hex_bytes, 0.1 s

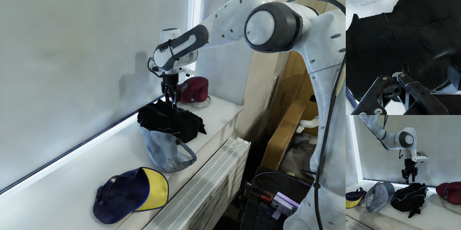R -10 523 883, 1 100 -1, 53 -2 -85, 60. Camera 661, 0 55 83, 100 0 0

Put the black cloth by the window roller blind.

8008038C78008008004D3
